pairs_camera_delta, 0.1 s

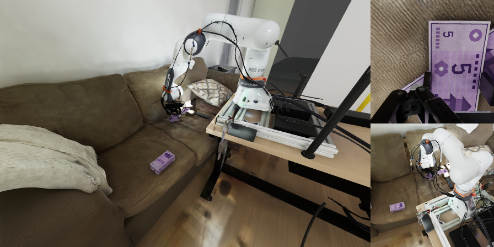R -102 -59 1222, 11 83 55, -99 15 -2, 62. Camera 779, 0 -83 -56

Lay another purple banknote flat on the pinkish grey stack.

position x=+1 y=-6 z=-6 rotation rx=+0.0 ry=+0.0 rz=+0.1 grip=-40
